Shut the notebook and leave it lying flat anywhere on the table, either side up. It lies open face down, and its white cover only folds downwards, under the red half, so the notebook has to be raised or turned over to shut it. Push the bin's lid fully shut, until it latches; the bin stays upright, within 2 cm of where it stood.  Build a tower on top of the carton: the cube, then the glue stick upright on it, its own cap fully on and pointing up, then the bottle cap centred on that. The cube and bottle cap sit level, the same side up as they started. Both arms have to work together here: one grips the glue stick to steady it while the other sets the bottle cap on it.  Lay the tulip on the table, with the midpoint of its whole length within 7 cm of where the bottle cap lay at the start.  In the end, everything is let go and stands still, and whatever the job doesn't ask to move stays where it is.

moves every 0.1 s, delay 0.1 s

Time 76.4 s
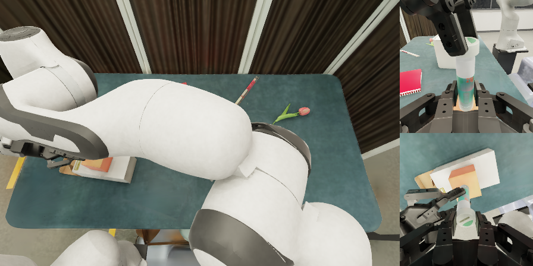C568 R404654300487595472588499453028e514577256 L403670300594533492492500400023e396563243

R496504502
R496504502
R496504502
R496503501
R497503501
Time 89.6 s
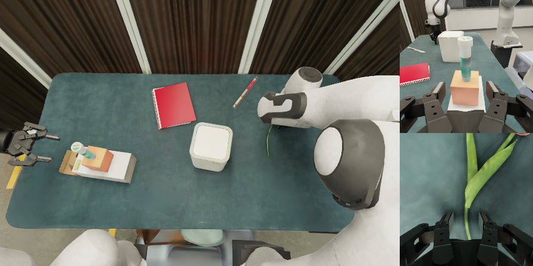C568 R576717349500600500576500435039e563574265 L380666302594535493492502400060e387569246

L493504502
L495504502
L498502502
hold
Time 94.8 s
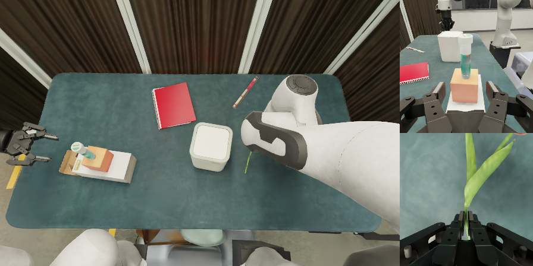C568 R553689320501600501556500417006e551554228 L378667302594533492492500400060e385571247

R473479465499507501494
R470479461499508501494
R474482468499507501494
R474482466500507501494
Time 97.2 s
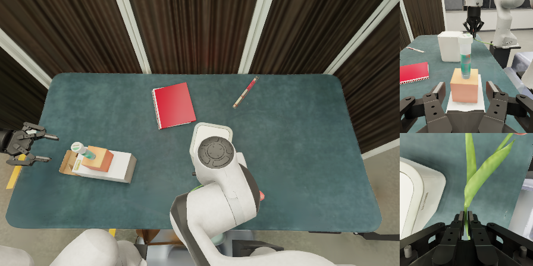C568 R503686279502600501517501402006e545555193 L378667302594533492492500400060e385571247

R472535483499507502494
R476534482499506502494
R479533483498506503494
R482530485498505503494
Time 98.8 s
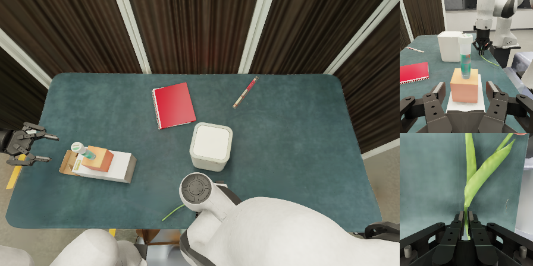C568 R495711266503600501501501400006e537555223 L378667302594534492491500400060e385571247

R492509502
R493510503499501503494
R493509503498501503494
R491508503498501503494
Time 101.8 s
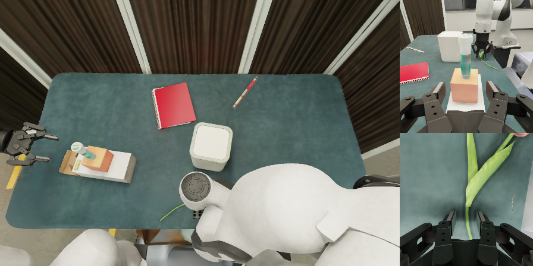C568 R492716267500600500500500400037e537557233 L378667302594534492491500400060e385571247

R504466499500499499508
R508453500501498498500
R510444499501498497500e509493385
R506438498502497498500e518500384
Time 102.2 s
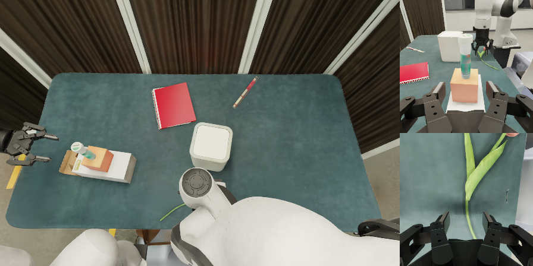C568 R492709267499600498497498400050e537555220 L378667302594534492491500400060e385571247

R502443497502497499500
R502452497501497499500
R502470495
R502485494
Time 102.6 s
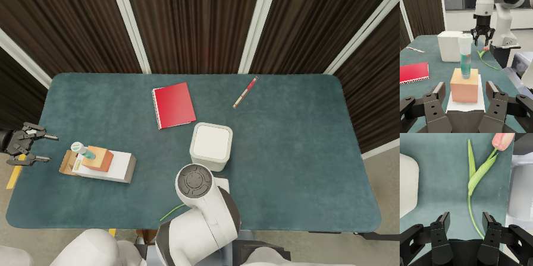C568 R493693268501600503498503400049e541555194 L378667302594534492491500400060e385571247

R501495493497498501500
R500501492496498501500
R500503491495498501500
R500503491495499500500
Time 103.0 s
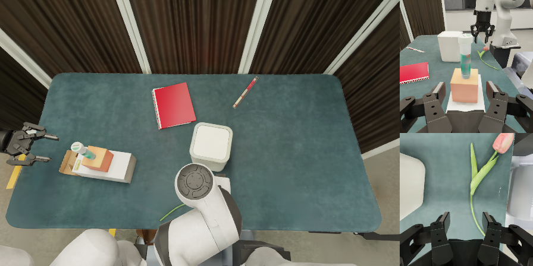C568 R493690268501600504499504400049e542556189 L378667302594534492491500400060e385571247

R500502493496499500500
R499501495
R498501498
R498500499
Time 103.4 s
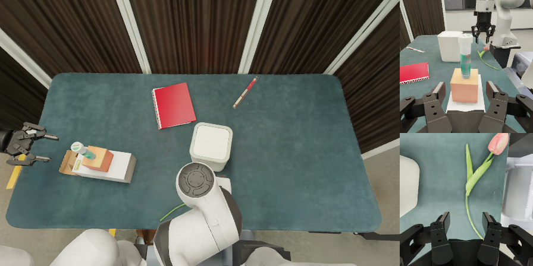C568 R493691267501600501500501400049e542556189 L378667302594534492491500400060e385571247

hold
hold
hold
hold
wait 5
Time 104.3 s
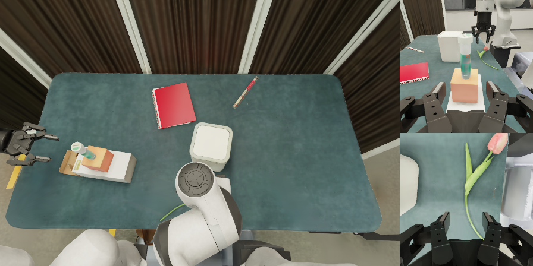C568 R493691266500600500500500400049e542556189 L378667302594534492491500400060e385571247

hold
hold
hold
hold
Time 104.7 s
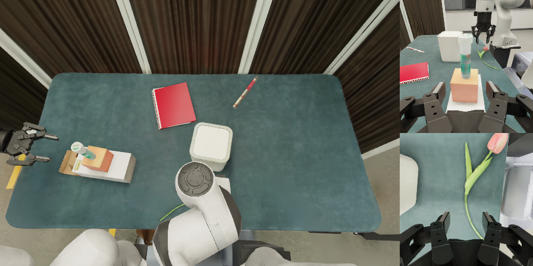C568 R493691266500600500500500400049e542556189 L378667302594534492491500400060e385571247

hold
hold
hold
hold
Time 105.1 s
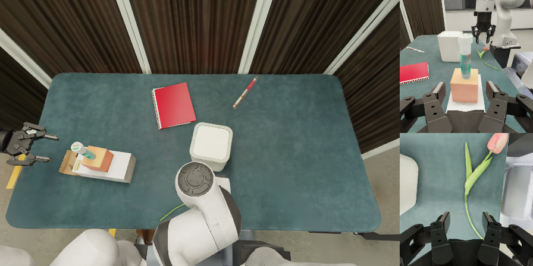C568 R493691266500600500500500400049e542556189 L378667302594534492491500400060e385571247

done
